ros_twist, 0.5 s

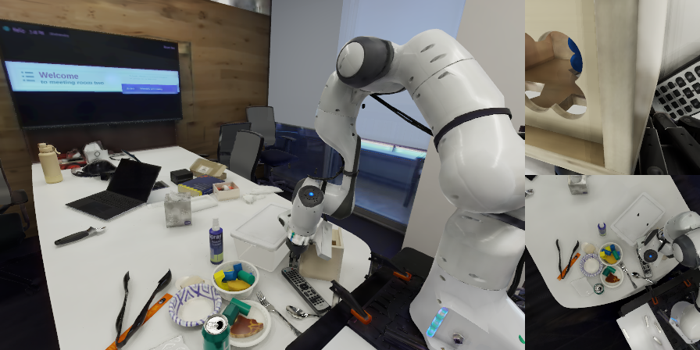R 457 -28 45, 29 -21 -93, -55 77 -34, 0. Camera -34 567 641, 71 -63 -33, -66 -75 3

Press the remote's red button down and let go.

twist: {linear: {x: 0.000, y: 0.000, z: -0.005}, angular: {x: 0.04, y: 0.03, z: 0.00}}
gripper: {position: 0.000}
